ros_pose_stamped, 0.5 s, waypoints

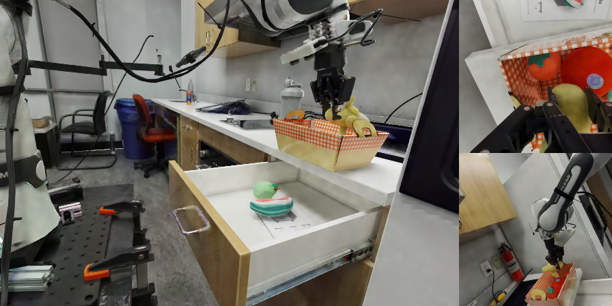R 688 -24 337, 20 -8 -98, 13 99 -5, 35. Camera 220 -471 388, 37 89 -27, 93 -37 5
pose: {position: {x: 0.6875, y: -0.0244, z: 0.3372}, orientation: {x: 0.064, y: 0.992, z: -0.034, w: 0.102}}
gripper: {position: 0.0349}

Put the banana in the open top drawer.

pose: {position: {x: 0.5709, y: -0.0359, z: 0.3974}, orientation: {x: 0.061, y: 0.992, z: 0.071, w: 0.080}}
gripper: {position: 0.0000}
